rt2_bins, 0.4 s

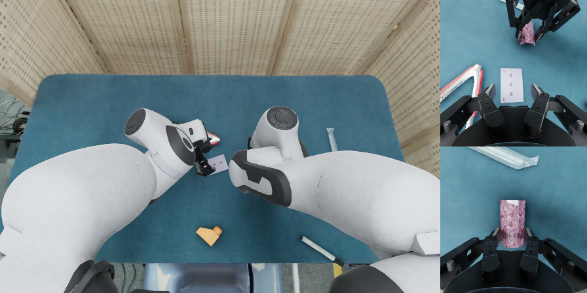R 527 -114 31, 0 4 -100, -93 -36 -1, 44. L 516 44 64, 6 -48 -88, -93 -36 13, 66. Camera 248 2 856, 37 1 -93, 6 -100 2

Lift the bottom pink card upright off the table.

0 122 152 149 183 143 120 123 122 140 140 89 114 122 57
